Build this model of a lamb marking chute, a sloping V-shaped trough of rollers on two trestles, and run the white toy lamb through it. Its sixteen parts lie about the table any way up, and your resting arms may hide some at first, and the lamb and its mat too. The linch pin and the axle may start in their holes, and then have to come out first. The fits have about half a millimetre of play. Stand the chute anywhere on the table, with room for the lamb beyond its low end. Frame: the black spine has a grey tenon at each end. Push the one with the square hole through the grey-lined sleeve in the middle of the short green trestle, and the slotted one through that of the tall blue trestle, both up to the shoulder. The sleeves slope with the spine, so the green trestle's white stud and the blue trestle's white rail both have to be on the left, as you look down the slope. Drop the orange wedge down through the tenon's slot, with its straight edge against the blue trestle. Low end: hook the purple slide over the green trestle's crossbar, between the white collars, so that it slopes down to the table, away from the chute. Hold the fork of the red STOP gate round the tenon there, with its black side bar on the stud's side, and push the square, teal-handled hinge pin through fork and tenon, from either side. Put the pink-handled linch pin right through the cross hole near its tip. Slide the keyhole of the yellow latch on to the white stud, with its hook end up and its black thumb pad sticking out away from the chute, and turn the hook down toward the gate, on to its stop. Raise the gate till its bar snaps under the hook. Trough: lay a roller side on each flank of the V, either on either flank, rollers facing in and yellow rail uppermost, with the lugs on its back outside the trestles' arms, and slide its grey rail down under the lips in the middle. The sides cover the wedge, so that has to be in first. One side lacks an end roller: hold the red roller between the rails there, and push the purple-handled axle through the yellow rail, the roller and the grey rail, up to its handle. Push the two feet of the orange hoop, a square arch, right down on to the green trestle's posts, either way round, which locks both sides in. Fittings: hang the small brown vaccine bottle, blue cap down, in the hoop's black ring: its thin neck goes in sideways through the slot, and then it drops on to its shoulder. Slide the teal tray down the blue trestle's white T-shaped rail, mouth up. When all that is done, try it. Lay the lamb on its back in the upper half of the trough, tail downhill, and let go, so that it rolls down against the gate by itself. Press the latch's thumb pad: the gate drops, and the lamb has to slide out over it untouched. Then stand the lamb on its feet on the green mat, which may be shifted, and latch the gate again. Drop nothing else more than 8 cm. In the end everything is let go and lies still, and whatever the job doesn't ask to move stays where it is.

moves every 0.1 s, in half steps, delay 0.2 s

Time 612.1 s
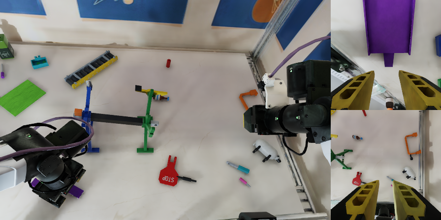C557 R574617320496589546600500508026 L454662284504600495544503590047

L487508515512496508500
L490502514509498506500
L494500511507498503500
L497498505
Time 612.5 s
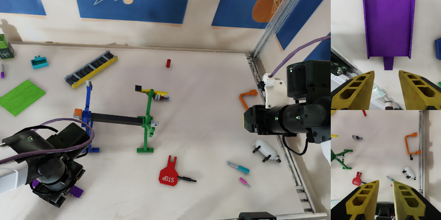C557 R574617320496589546600500508026 L453663286501600498543501590047

hold
hold
hold
hold
